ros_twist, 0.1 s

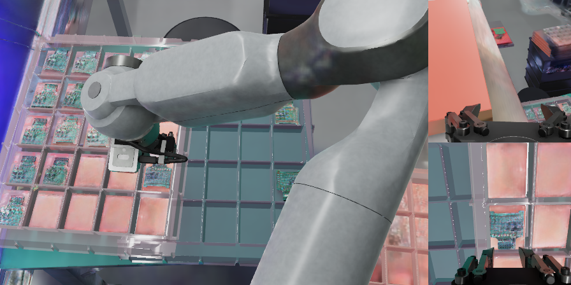R 433 -60 76, 23 -4 -97, 9 100 -2, 38. L 416 321 545, 77 -25 -59, -29 -96 2, 89. Camera 7 -195 902, 48 3 -87, 0 -100 -3

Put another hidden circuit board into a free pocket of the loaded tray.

right_twist: {linear: {x: 0.011, y: 0.004, z: 0.026}, angular: {x: 0.00, y: 0.00, z: 0.00}}
right_gripper: {position: 0.039}
left_twist: {linear: {x: 0.000, y: 0.000, z: 0.000}, angular: {x: 0.00, y: 0.00, z: 0.00}}
left_gripper: {position: 0.089}
